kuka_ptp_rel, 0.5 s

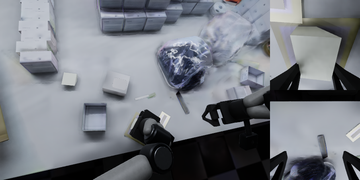R joints -4 73 -7 -141 -24 -51 -91, 301 -179 139, -1 1 -100, 0 100 1, 89. L joints -35 47 -80 -124 -61 37 -79, 315 79 21, 11 13 -99, -77 63 0, 47. Camera 295 210 608, 27 -24 -93, -18 -96 19

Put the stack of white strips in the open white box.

R: GRIP(88.8)
L: PTP_REL {A1 -1.00, A2 -0.37, A3 -0.98, A4 0.47, A5 0.76, A6 0.55, A7 0.79}
L: GRIP(61.7)
